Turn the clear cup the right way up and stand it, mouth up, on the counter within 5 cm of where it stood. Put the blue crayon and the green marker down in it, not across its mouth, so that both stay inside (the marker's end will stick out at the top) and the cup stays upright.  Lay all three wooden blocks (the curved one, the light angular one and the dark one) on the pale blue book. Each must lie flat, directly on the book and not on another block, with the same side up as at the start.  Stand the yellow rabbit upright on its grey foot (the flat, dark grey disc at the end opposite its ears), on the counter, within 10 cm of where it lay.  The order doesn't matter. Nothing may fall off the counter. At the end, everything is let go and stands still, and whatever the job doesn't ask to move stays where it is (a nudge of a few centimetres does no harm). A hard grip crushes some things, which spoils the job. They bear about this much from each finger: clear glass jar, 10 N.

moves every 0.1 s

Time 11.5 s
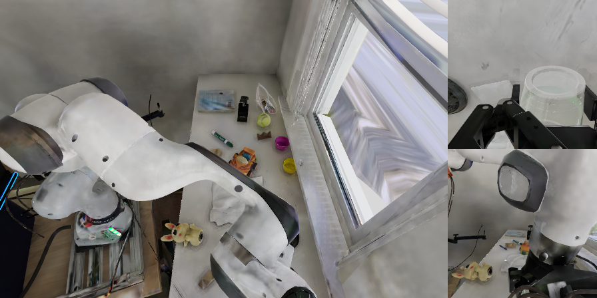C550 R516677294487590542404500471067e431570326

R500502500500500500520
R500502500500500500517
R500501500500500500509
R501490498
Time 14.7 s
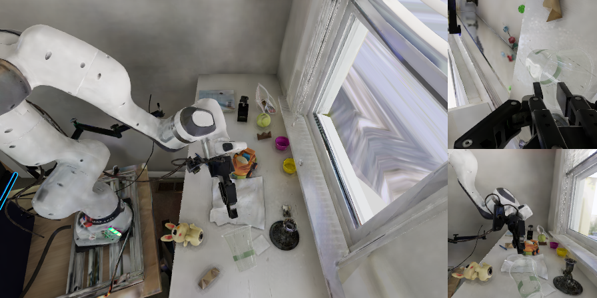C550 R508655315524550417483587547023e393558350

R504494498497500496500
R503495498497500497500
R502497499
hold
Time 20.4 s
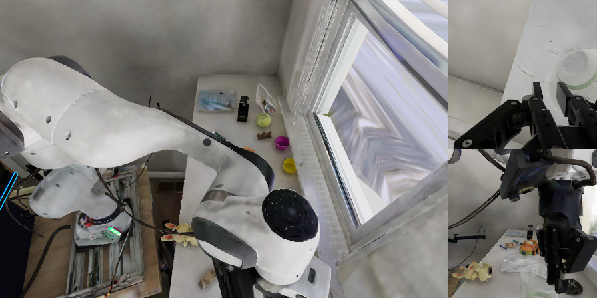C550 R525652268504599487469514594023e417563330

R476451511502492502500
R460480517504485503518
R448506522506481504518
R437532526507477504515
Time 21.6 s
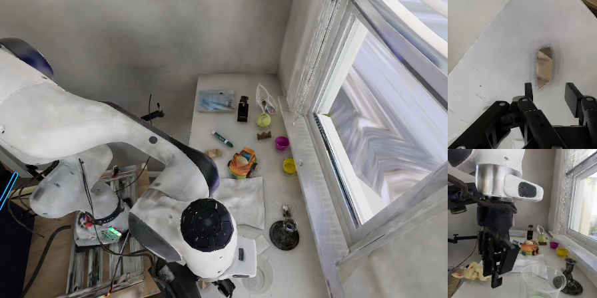C550 R493659280497600501433498574041e395558337

R496501505499498497500
R496501503499498497500
R496501503499499497500
R495500503
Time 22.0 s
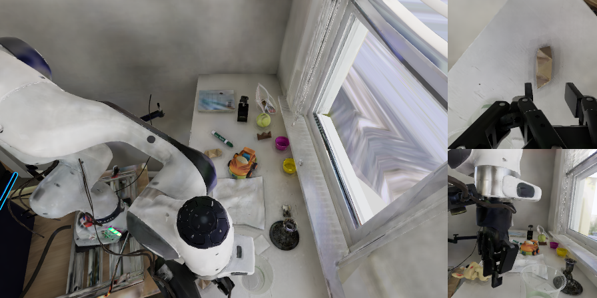C550 R492660281499600500432499573041e393558337

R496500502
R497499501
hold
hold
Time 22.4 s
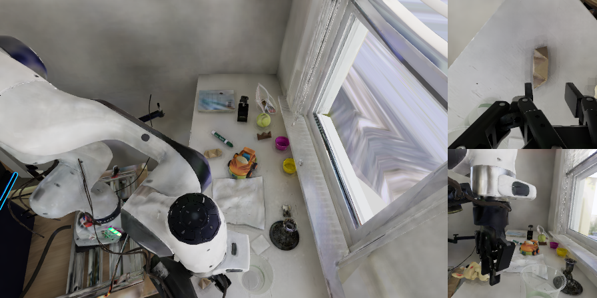C550 R491659281501600500432501573041e391558338

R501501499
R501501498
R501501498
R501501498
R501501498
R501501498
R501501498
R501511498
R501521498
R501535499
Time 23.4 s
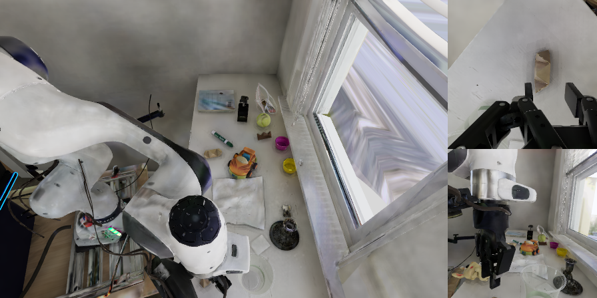C550 R492661281501600500432501573041e392558338

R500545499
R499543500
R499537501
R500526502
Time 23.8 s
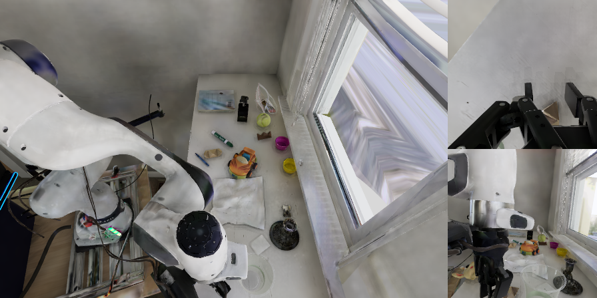C550 R491675280500600499432501573041e397558335

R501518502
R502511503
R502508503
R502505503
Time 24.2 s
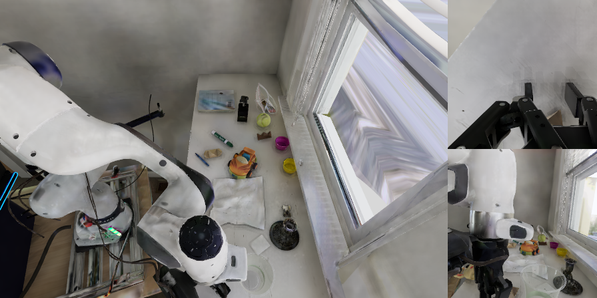C550 R491678280500600499432501573041e400558335

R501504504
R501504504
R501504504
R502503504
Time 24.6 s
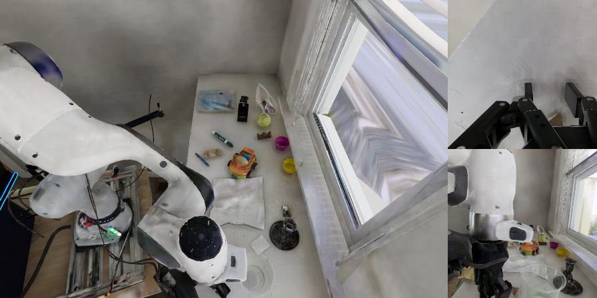C550 R491679280500600499432501573041e400559334

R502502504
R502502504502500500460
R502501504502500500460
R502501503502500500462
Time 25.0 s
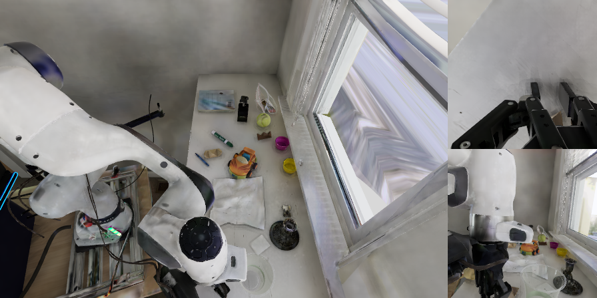C550 R491680280500600499432500573024e400559334

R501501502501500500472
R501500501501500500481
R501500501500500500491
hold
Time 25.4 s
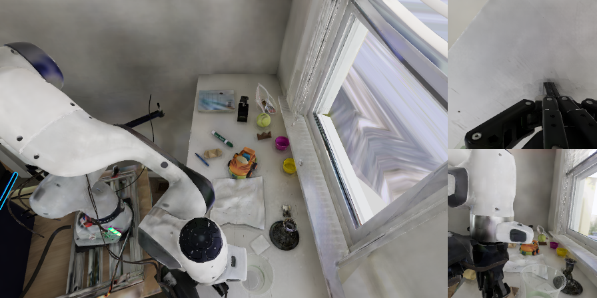C550 R491680281500600500432500573000e400559334

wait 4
R500487499
R500475499
R500455502499505500500
R500438505499509499500
R501440510498520498540
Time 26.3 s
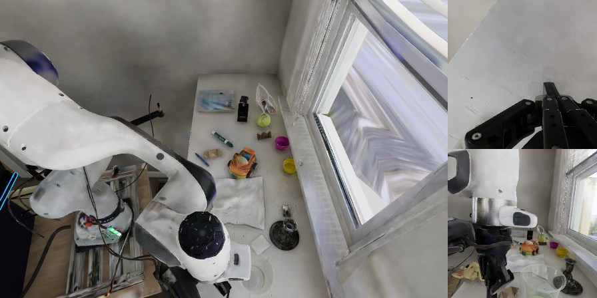C550 R493670281502600500435501576002e397558336

R501448514496529497540
R501466518496539496540
R500479518495545495540
R498489516495549495540
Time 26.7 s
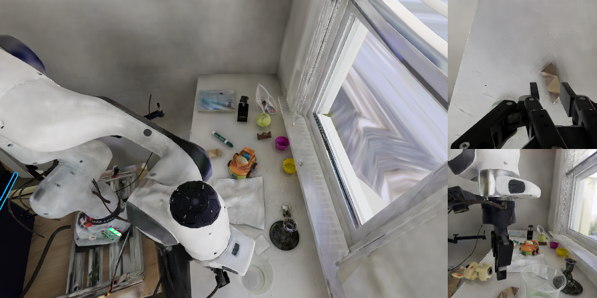C550 R497659286507600498468504595035e390558339

R496496514495550494540
R496498512495551492540
R496499510496551491535
R496500510496550490526
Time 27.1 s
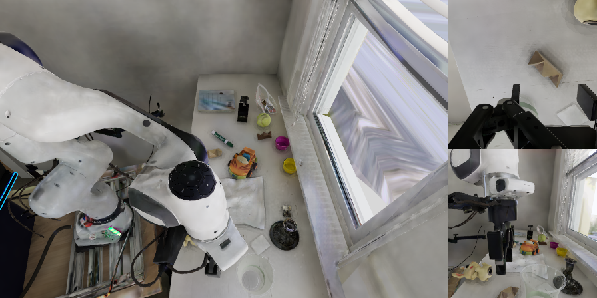C550 R499658291512599493518505598070e387558343

R496501510496550489517
R495503508497544490508
R494504507497539491500
R492505503497529493500
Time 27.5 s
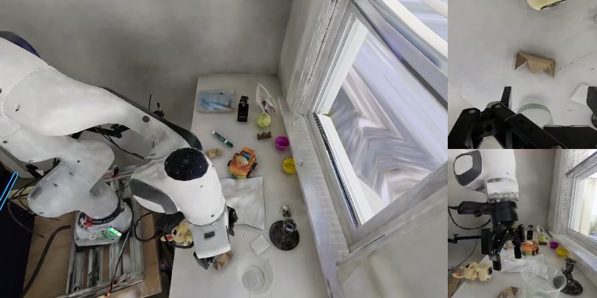C550 R501659295518598487557500582083e385558346

R492506501497522495500
R491504498497514497500
R491502497496508499500
R491500496496505500500
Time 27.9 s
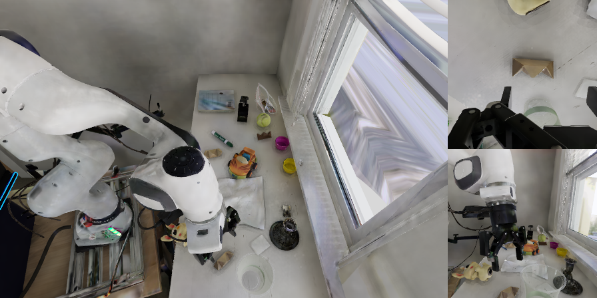C550 R501661296519597486567498574083e384558348

R491499497496504500500
R492499497496503500500
R492499497496503500500
R492499497497502500500
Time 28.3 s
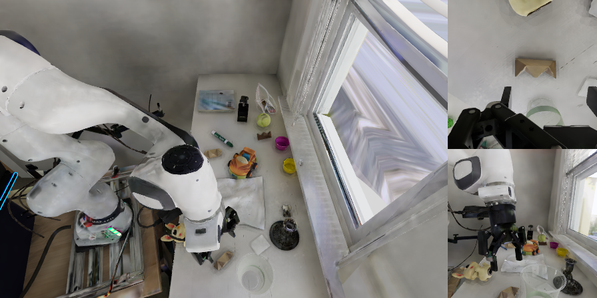C550 R500661295519597484569499573083e384558349

R494499498
R497500499
hold
hold
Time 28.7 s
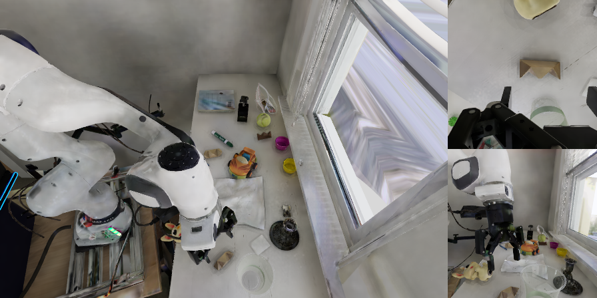C550 R498660295519597482569500572083e382559350

hold
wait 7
R503510498500502500500
R505520495500504500500
R507534493500505501500
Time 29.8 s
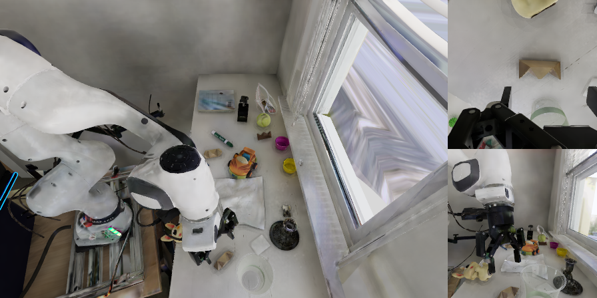C550 R499663294519596482571499571083e384558349

R507544492500506501500
R506543493500504501500
R505538495500503501500
R503527496
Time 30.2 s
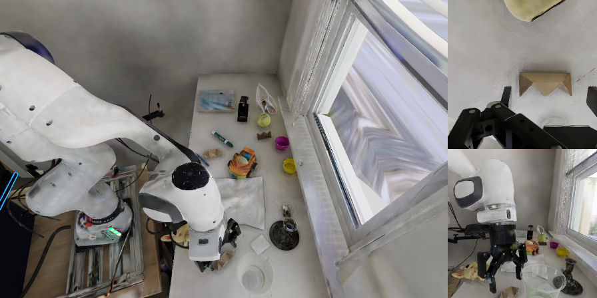C550 R501675292518597481573500568083e393558345

R502518497
R501511498
R500508499
R500505499
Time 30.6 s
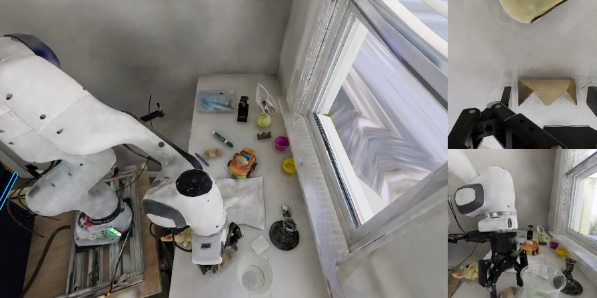C550 R502679292517597481574500568083e396558343

R499504500
R499504499
R499503499
R498503499
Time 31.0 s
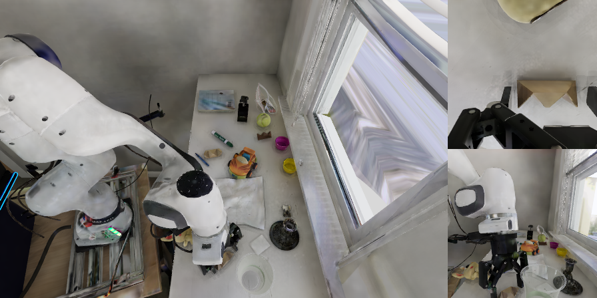C550 R502680292517597481574500568083e397558342

R498502500
R498501500500501500460
R498501500500501500460
R498501500500501500460
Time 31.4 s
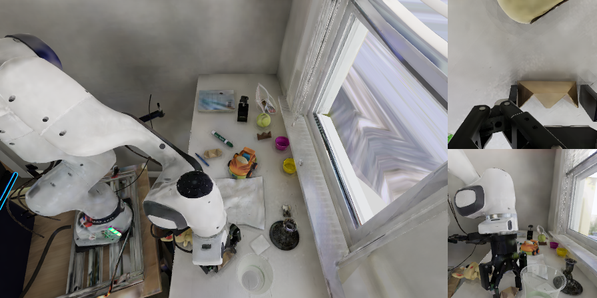C550 R502680292517597481574500567066e397558342

R498501500500500500460
R499501500500500500460
R499501500500500500460
R499501500500500500460
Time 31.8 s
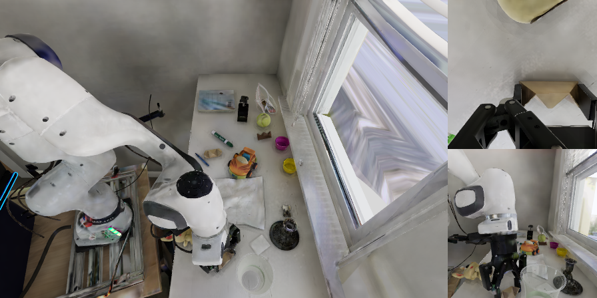C550 R502680292517597481574500567063e397558342

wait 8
R498489501
R498478502
R498454510500499500490
R498432518500498500490
R500421536501495500490
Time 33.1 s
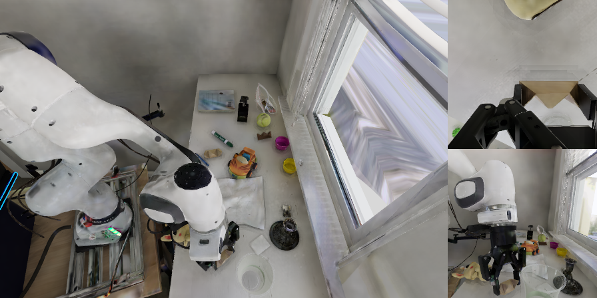C550 R501672293517596479574501567063e391558346

R501420553502493500490
R500436574503489500490
R498451588503487500490
R497469597503486501490
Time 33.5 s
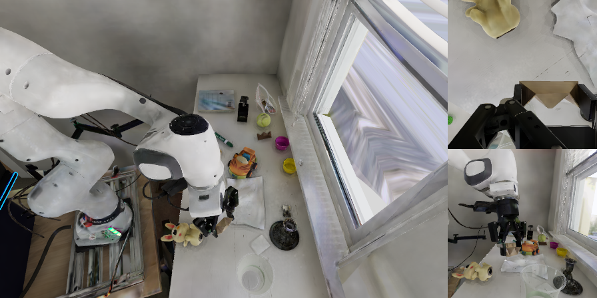C550 R501656308518596480569502572063e379559352

R495480600503486501490
R493488601504487501490
R492491600504488501490
R492492600504488500490
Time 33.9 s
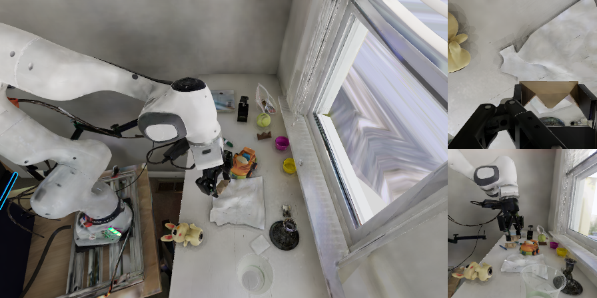C550 R499653340520597483557503582063e370562355

R492492600504488500490
R492492600504488501490
R492491601504487501490
R494489602504487502490
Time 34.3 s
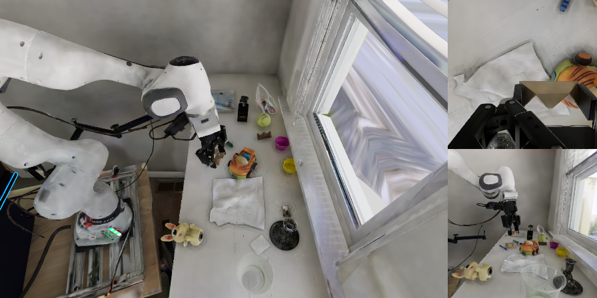C550 R497654364522596485548502588063e367562355

R496488604504487502490
R497489605504488503490
R498491607504488504490
R498492607505488504490
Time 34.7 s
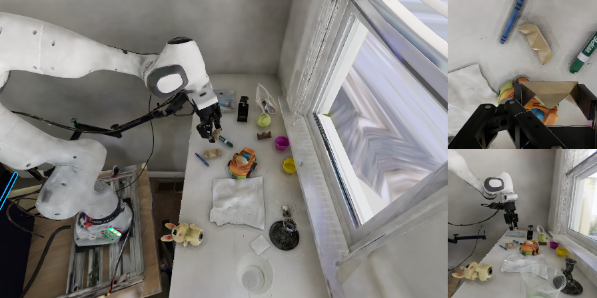C550 R494653396526596488535502594063e371562355

R499492607504487504490
R499492606503487504490
R500491606503487504490
R500491607503487504490
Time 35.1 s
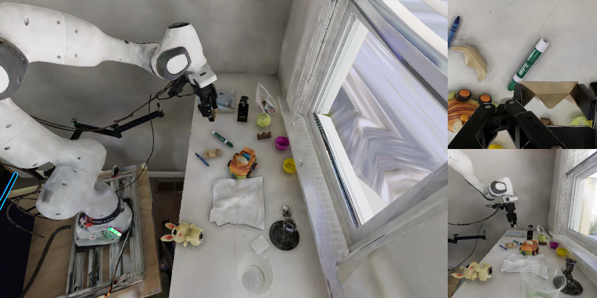C550 R492653424528596493522501598063e383560357

R501491607503487504490
R501493606503488505490
R502495606503488505490
R502503604503489506490
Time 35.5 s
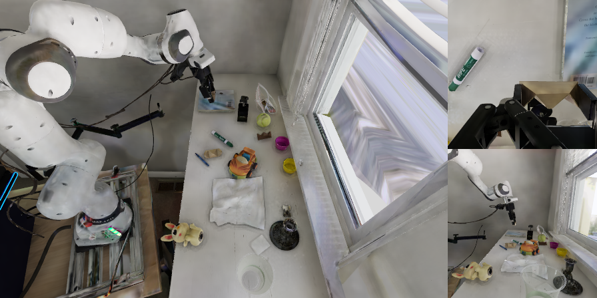C550 R490652452531595496508502600063e404561359

R502512601503490507490
R503528584502493507490
R504541567501495507490
R505546545500497506490
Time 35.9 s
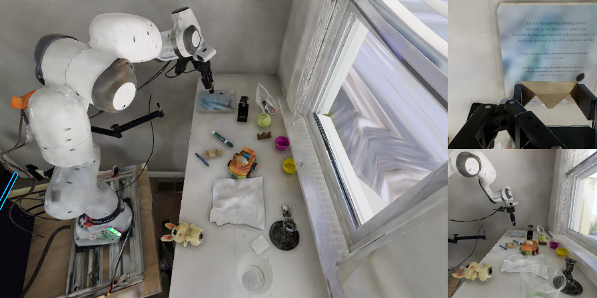C550 R488660475528596502498499600062e426570364

R505544530499499504490
R506533520
R505523515
R505513512
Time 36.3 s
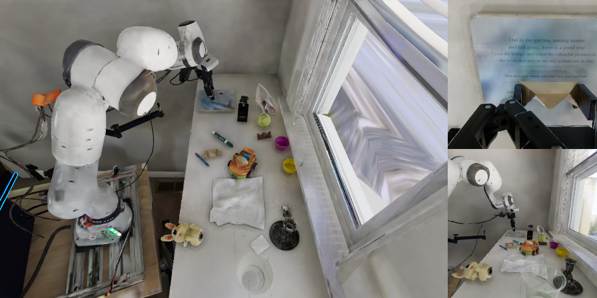C550 R488672479525597501497500600062e434576369

R505508510
R505504508
R505503508
R505502507
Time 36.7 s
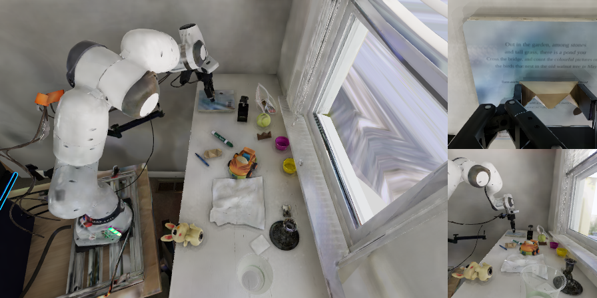C550 R488675480525597501497500600062e436577370

R505501507
R504501506
R504500506
R504499506
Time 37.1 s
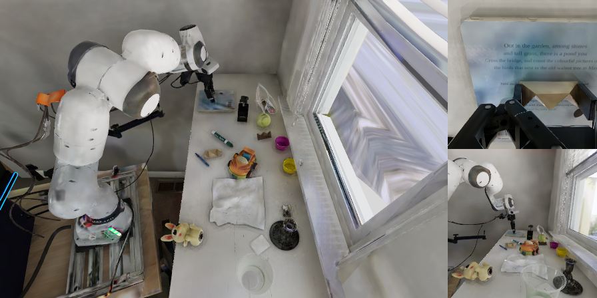C550 R489676480525597501497500600062e436577370

R504499506
R504498506
R503498506
R503498505500500500514
